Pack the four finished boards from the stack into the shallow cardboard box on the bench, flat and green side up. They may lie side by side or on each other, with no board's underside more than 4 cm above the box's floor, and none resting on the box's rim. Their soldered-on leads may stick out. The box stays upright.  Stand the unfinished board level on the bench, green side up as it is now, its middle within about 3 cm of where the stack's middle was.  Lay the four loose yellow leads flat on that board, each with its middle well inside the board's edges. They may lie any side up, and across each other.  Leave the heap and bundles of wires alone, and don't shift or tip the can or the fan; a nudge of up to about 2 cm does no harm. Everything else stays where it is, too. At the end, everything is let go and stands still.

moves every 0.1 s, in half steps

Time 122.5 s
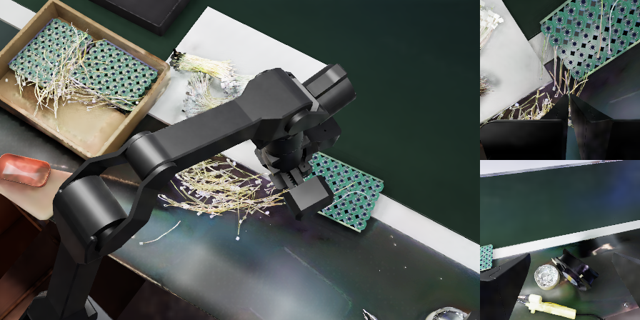C566 R582678266554564555573498432086 L520728338508600503548499412001

L585514511
L576518506500498498500
L564520501
L552518500
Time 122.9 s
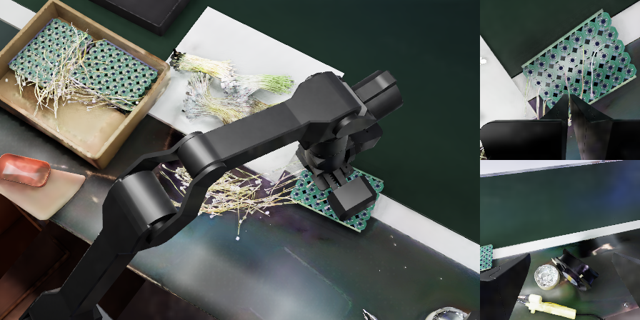C566 R582678266554564555573498432086 L535732339509600504549499413001

L538514500
L520510500
L506504499
hold
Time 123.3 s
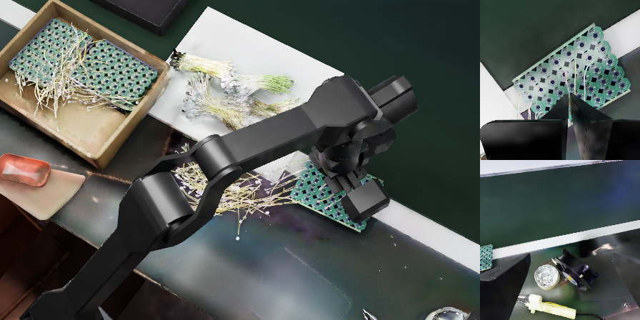C566 R582678266554564555573498432086 L539734339509600503549499413001

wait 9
L502508502
L502518500
L502522502
L502522502
